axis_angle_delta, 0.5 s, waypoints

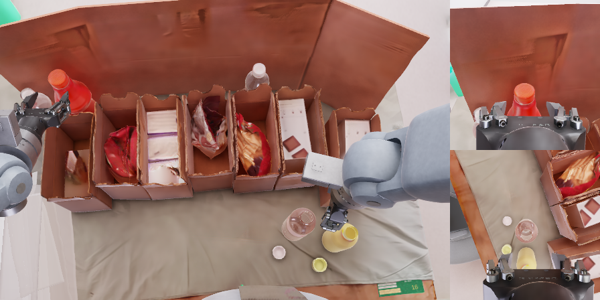R 277 -154 318, 0 1 -100, 97 -25 0, 65. L 521 446 311, 81 4 -58, 5 -100 -1, 67. Camera 119 50 1172, 31 1 -95, 2 -100 0

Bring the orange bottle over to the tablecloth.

right position: 0.0 0.0 0.0; rotation: -0.70 -0.27 0.66 0.1; gripper: 6.5
left position: 4.7 0.4 -2.7; rotation: -0.57 -0.82 0.07 0.3; gripper: 6.8
